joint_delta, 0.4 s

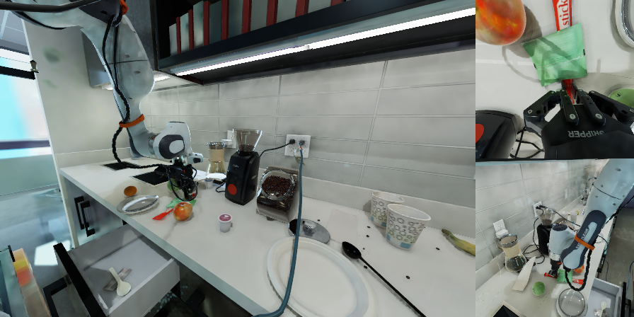R joints 18 28 -4 -130 5 166 7, 554 120 17, 14 2 -99, -3 100 1, 18. Camera 91 -410 355, 85 48 -21, 50 -86 4

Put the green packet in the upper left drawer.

R526505475503495503529526
